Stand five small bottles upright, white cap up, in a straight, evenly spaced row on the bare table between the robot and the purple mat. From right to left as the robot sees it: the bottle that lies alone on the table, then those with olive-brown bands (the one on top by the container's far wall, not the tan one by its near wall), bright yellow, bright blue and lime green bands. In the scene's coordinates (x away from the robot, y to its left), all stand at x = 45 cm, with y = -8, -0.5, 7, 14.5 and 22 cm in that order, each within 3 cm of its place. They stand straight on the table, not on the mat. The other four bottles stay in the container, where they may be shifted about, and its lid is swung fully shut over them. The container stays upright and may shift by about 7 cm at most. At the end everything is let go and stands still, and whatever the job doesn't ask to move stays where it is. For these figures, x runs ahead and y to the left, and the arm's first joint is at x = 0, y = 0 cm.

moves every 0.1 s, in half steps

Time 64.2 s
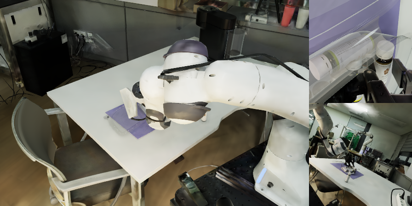C535 R496696538509565575470429564030e518591404

R500504506
R500500500500500500500
hold
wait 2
R500500500500500500469
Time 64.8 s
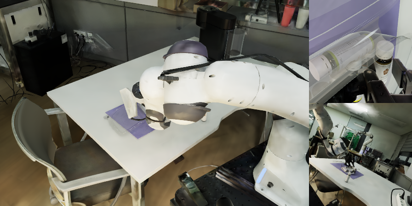C535 R496696538509565576470429564030e518591404

R500500500500500500469
R500500500500500500472
R500500500500500500477
R500500500500500500477
R500500500500500500477
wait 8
R503484495
R506470489
R511442480500498497490
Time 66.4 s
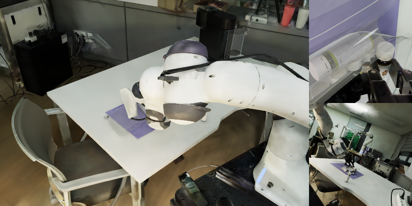C535 R496695538509565576470429564022e519591404

R517416467499496493490
R521414463496488480490
R524426458490482467490
R527444458486478456490
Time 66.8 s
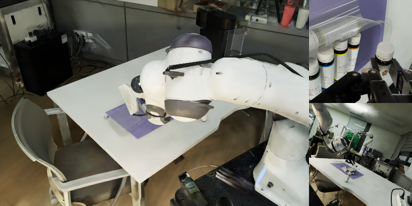C535 R496686536511563577459433561022e519585400

R530454461483476453490
R531458463485476452490
R532460464485474452490e521434482
R532462464484474451490
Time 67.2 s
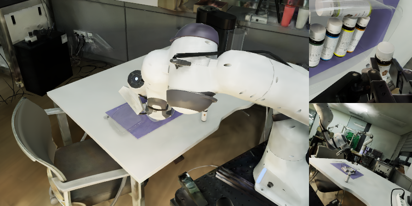C535 R499681534517564575437449558022e521578398

R534464463482472452490
R535466461482472452490
R535466461481472453490
R537466460481474453490
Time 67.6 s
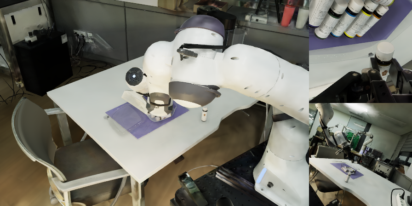C535 R502678531523564573419471551022e523572397

R537468460479474452490
R538470459478472453490
R538472459478472453490
R538474459476472454490
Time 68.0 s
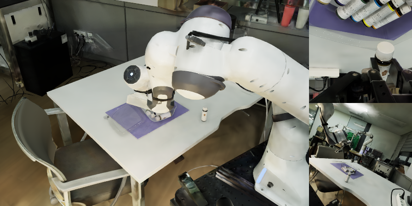C535 R505675528529564571409496541022e525567397

R540476460476472454490
R538478459476472454490
R540480457476472454490
R539484456475472456490
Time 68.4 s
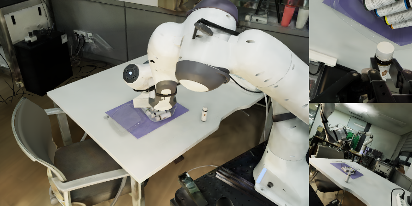C535 R510673525535563569406522527022e528562397

R539486456473472457490
R539488456472472455490
R539490456472474455490
R539490456470474457490
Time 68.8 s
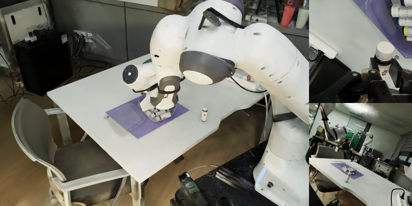C535 R514672521541562567412546511022e530558397

R537492457470474457490
R538494459469474458490
R540494460469474458490
R539496463467474459490
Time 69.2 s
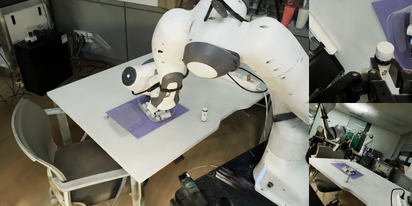C535 R518672517546560565424565494022e533554398

R539496463467474459490
R539498466467474459490
R539498466467474459490
R539498466465474459490
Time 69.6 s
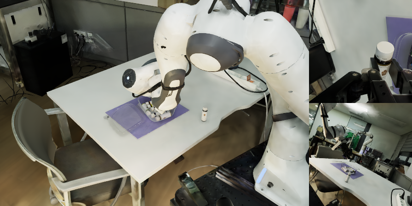C535 R522672514551559563440576477022e534552399

R539500466465474459490
R539500466466474461490
R539500466466474461490
R539502466466474461490
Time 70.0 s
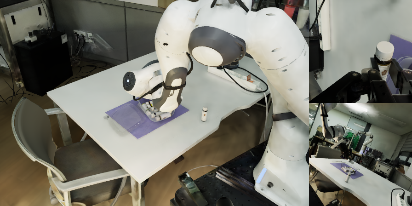C535 R527674510556557560464582456022e536550402

R538502467466476461490
R536504469464476462490
R538504470464476462490
R537504473464476462490
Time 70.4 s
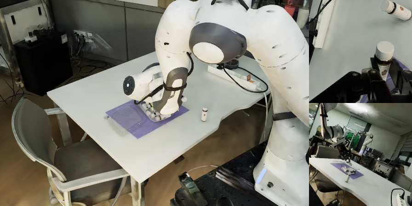C535 R531675507561555557484579441022e536550403

R537506473464476462490
R536508474464476462490
R536508474464476462490
R534510476463478463490e511490528
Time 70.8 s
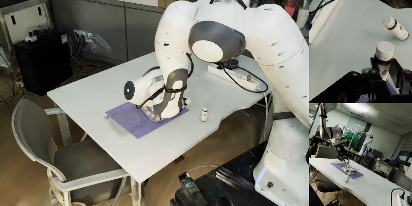C535 R535678503566553554509566425022e536550405

R533512477463478463490e509492529
R531514481463478463490
R525514486463478463490
R521516490463478463490
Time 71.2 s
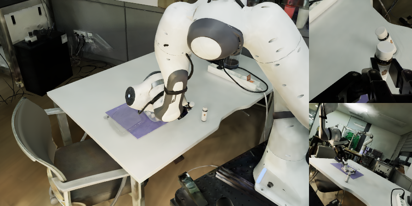C535 R540682499570551550528546416022e535551409

R518518493463478463490
R516524497464478462490
R516528500464478462490
R513532502463478461490
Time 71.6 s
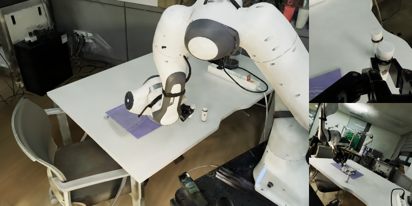C535 R542685497574548548543522412022e534554412

R511536504463480461490
R508536506474484470490
R504536507483490480490
R504532507492494488490
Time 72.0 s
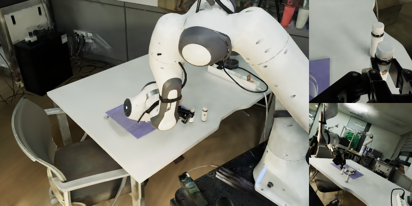C535 R543690497576545547551503414022e531559414

R504526505495496491490
R504518505498498494490
R504516502
R504516502
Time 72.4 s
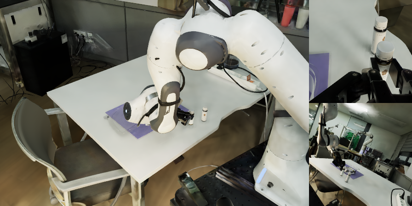C535 R543693497576544547553499415022e529562415

R504520502
R506518500
R506516500
R506512500
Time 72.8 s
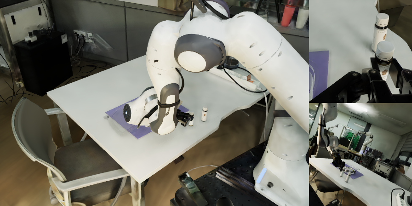C535 R543695497577544547553499415022e529563416

R506508500
R504506499
R504506499
R504506499
R504504499
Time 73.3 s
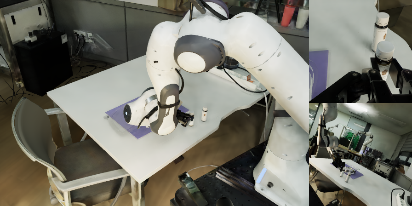C535 R543695498577543547553499415022e528564416

R502504499
hold
hold
R502502499503502500518
R502502499503500500518
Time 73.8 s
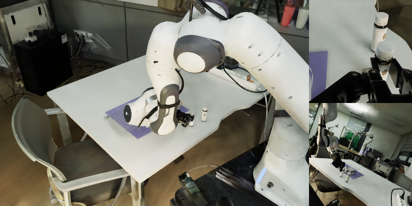C535 R543695497577543547552500415026e528564416

R500502500500500500518
R500502500500500500511
hold
hold
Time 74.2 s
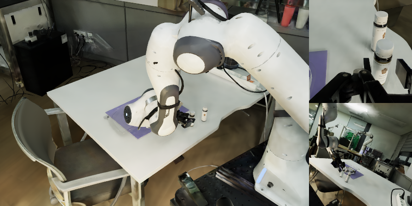C535 R543696497577543547552500415040e528564416

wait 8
R486482491
R473468484
R465458478509506508500
R461452473517512514500
R465452475527518522500
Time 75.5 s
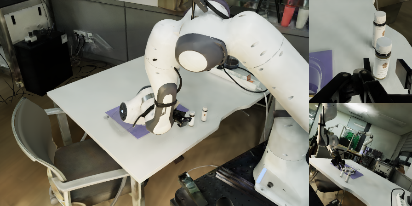C535 R538693496576545546549507413040e529562414

R471456482534522526500
R477458488535524528500
R481462493536526530500
R482464497536528530500
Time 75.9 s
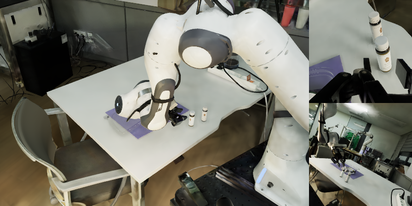C535 R534688495575549545535528411040e531558412

R479466500537528531500
R477468504537528531500
R475470508537528531500
R475474511537528531500
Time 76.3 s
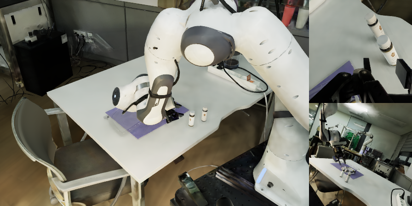C535 R531684497574552543516548414040e532556411

R475478514536530532500
R475482517536530532500e510488502
R475482519536530532500
R474484522535530531500
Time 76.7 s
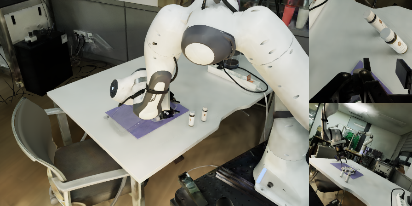C535 R527682499573555541494564424040e532555411

R476486524533530532500
R475488527533532532500
R475490527533532532500
R477492528535532531500
